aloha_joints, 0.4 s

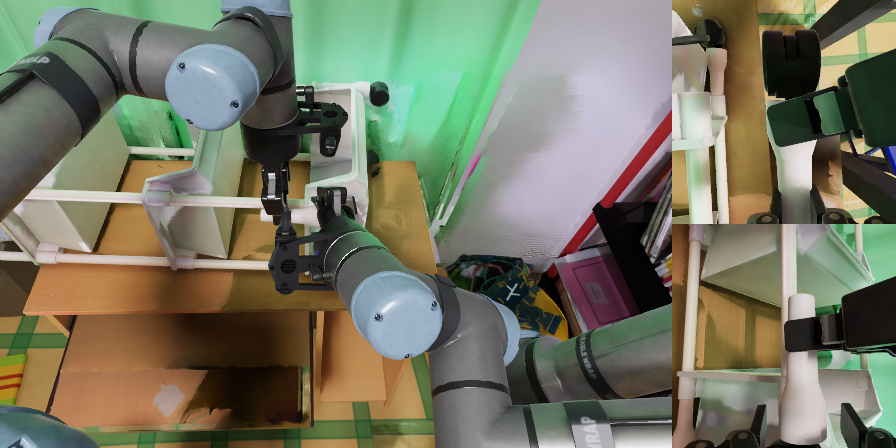R joints -7 -58 -144 -41 38 -24, 381 -49 280, 82 18 -55, 56 -4 83, 54. L joints -109 -93 -92 -95 85 77, 393 8 279, -19 -4 -98, -98 9 18, 21. Camera -56 -12 847, 60 -9 -80, -9 -100 4
[-1.895, -1.620, -1.602, -1.653, 1.482, 1.341, 0.24, -0.130, -1.007, -2.515, -0.709, 0.664, -0.427, 0.62]

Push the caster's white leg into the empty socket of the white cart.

[-1.895, -1.620, -1.602, -1.653, 1.482, 1.341, 0.00, -0.154, -1.030, -2.522, -0.649, 0.678, -0.466, 0.00]
